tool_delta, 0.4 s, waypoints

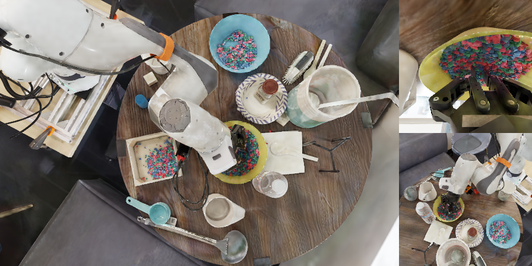R 121 886 36, 50 85 -19, 36 0 93, 19. Camera 919, 0 99 11, 100 0 0

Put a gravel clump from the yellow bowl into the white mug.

R443427406507535523482
